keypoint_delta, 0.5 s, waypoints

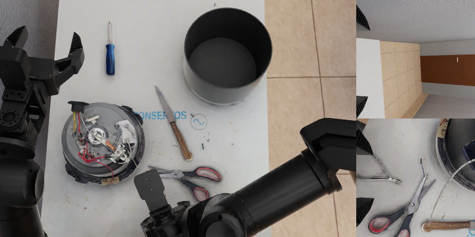R -27 950 13, -10 98 20, 91 1 42, 65. L -248 736 371, 11 28 95, 99 3 -12, 94. Camera 1018, 0 97 24, 100 0 0

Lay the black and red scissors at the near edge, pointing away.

R546494561504498449424496519
